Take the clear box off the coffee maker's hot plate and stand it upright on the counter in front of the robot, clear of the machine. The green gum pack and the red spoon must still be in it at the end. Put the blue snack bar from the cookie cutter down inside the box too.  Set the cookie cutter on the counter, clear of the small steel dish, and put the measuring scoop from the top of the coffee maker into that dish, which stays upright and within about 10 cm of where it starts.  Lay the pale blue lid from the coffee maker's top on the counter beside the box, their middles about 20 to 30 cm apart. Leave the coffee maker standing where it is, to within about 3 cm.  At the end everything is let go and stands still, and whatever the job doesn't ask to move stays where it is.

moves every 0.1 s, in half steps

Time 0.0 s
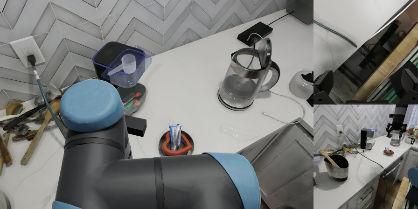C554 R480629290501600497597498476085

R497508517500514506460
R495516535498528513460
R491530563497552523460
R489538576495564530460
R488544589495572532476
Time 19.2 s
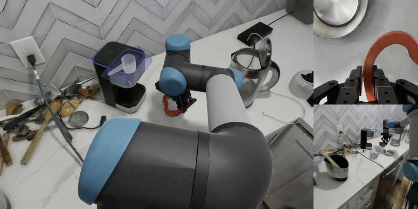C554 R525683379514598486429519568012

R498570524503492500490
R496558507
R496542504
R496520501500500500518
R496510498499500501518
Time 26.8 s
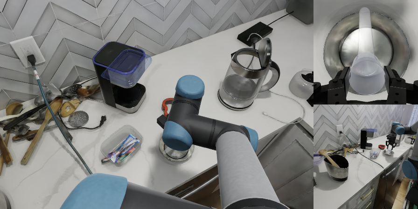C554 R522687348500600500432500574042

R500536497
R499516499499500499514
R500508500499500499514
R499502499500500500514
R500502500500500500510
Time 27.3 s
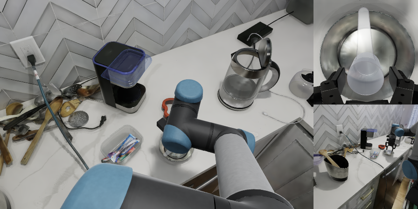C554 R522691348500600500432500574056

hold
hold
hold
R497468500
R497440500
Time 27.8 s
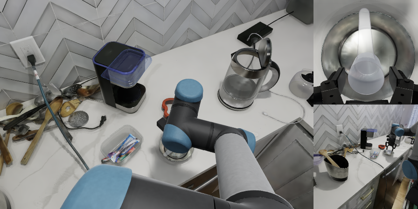C554 R522688348500600499432501574056

R480404505513508505500
R460390510525516506500
R429396515544528511481
R410416519555536511481
R398430520563540514481
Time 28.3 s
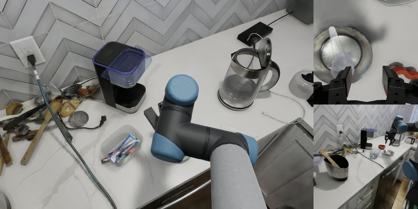C554 R509667351496596528448474581038

R398428520563542514500
R401428517562540516500
R401428517562542516500
R401430517562540516500
R399430516562540516500
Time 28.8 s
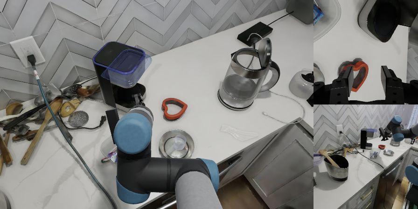C554 R487651356503570571480430569036

R401432514562540516500
R402432513562542516500
R408438513558540514500
R411438513556538513500
R432454509542528510500
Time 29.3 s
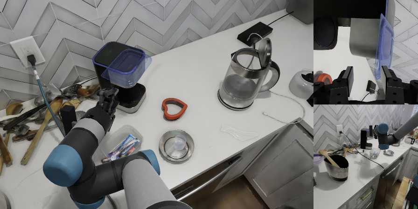C554 R466636359523532592505405532036

R447466508532520508500
R476484504515510505500
R489492503507504502500
hold
hold
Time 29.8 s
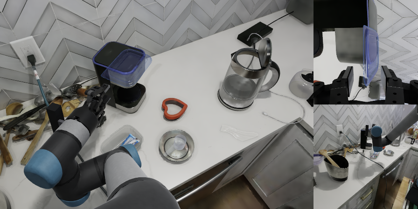C554 R461633360529523593509403521036

hold
hold
R505510517516500493500
R510520534531500487500
R519526564534500484500
R526522580529502487500
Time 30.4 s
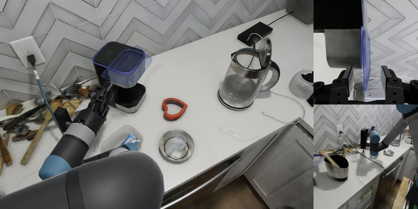C554 R463635367530505595502400505036

R526512574514502492500
R520508556506500497500
R511502529499500499464
R505502514500500500464
R503502503500500500465
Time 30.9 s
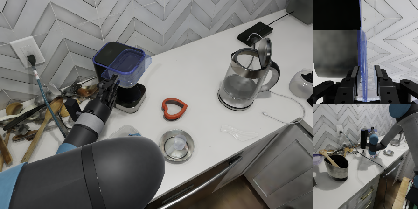C554 R466636376530500595500400500014

R501504501500500500481
R501504501500500500492
R501502501500500500492
R500500500500500500492
hold
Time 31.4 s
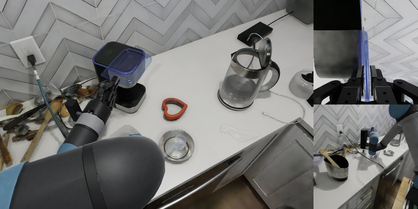C554 R466637376530500595500400500008

hold
R495478491
R489456483
R462456457
R437472436
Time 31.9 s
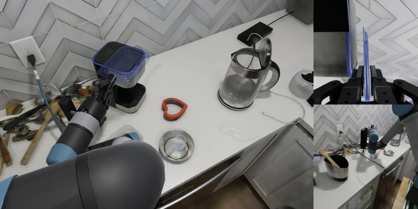C554 R462631372530500595500400500008

R409490407497496500492
R400494397494492500492
R401500384483476500492
R410502382476464498492
R425504381466450499492
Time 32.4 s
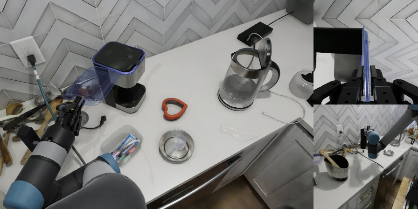C554 R441631348514512598498401512008

R434506386462442498492
R442518389459438497492
R444530388459438497492
R445550392460442499492
R449564394460444499492
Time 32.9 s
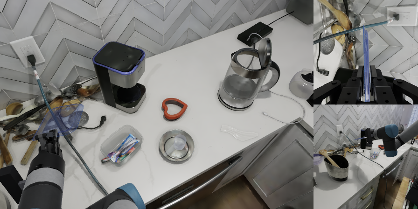C554 R427639323469543585483410539008

R453588404465448498492
R459600410468450498492
R467616427475460496492
R475620441479468498492
R485616464487482498492
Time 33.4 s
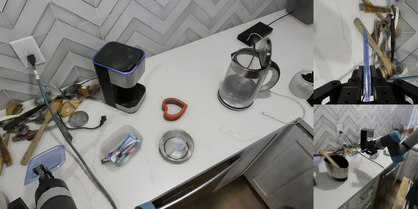C554 R419663305446559560467420550008

R492606480492490500492
R497578494
R500558497
R500522503499500499522
R498502504499500499522
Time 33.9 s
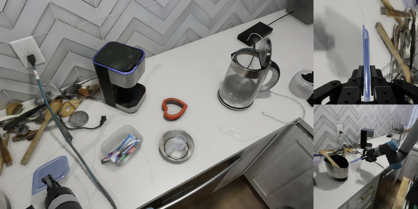C554 R418677304444561556465421551013

R500494503500500500522
R501500499500500500512
R506520489
R510534482
R515546478
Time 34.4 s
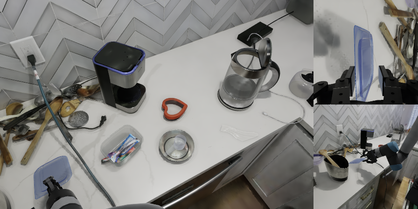C554 R419680302445561556465421551030

R515546481
R512546483
R510546485
R509546486
R509548489
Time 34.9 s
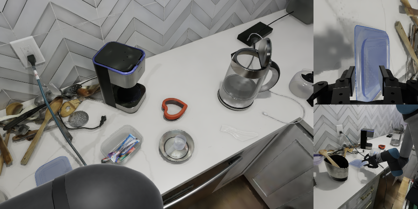C554 R421690299444561556466421551030

R506534492
R504522496
R501508499
R501506499
hold
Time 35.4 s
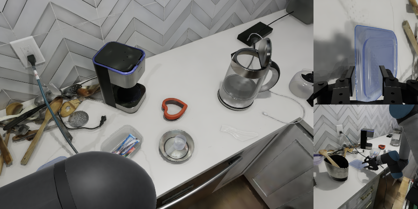C554 R422694298445561556465421551030

hold
R512500483
R524498467
R529488458
R528478460
R518442475
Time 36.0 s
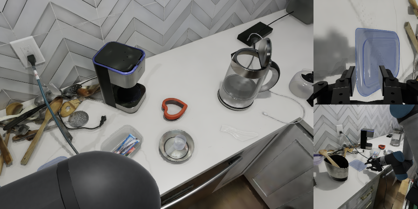C554 R427691291445562556465422552030

R509412489
R497388508503500500540
R491388514503500500540
R490408515503500500540
R491428511501500501540
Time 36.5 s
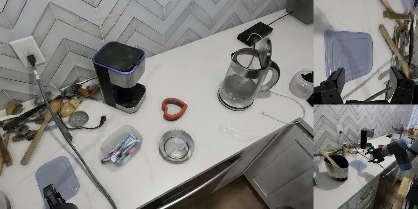C554 R426669293445561557465421551063

R497466506500500500528
R497482503500500500515
hold
R499496501
hold
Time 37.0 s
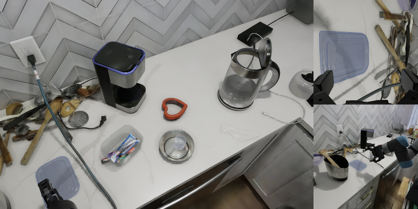C554 R426666293445562556465422551085

hold
hold
hold
hold
hold
